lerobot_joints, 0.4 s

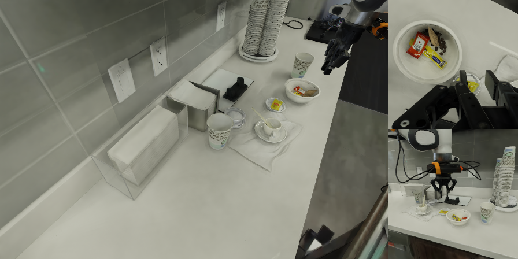R joints 2 1 -31 -124 8 125 -72, 483 -236 193, 5 9 -99, -65 76 4, 30. Camera 278 593 606, 51 -45 -73, -65 -76 1
{"j1.pos": 2.4, "j2.pos": 1.4, "j3.pos": -30.8, "j4.pos": -123.5, "j5.pos": 7.9, "j6.pos": 124.5, "j7.pos": -72.0, "grip.pos": 34}

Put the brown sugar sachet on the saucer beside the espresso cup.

{"j1.pos": 0.5, "j2.pos": 13.1, "j3.pos": -30.6, "j4.pos": -117.7, "j5.pos": 11.5, "j6.pos": 128.2, "j7.pos": -89.5, "grip.pos": 28}
